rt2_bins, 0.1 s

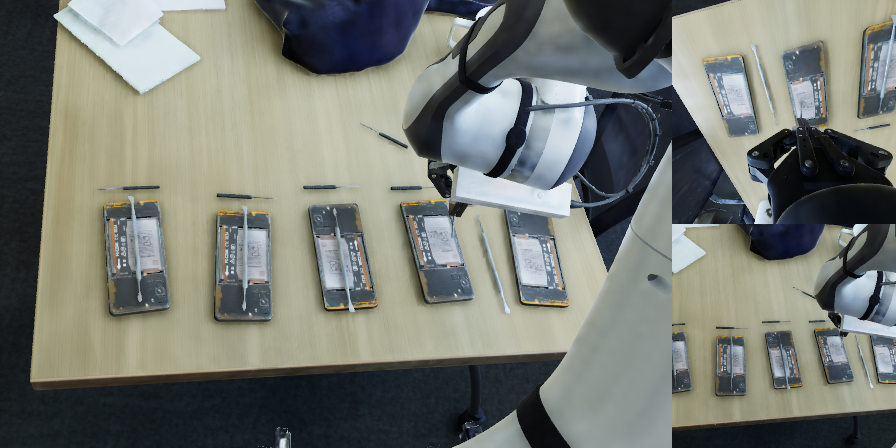R 525 -162 48, 4 -1 -100, 16 99 0, 4. Camera -32 211 850, 53 -21 -82, -9 -98 19

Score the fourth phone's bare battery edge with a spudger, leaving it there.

0 118 131 124 128 142 137 255
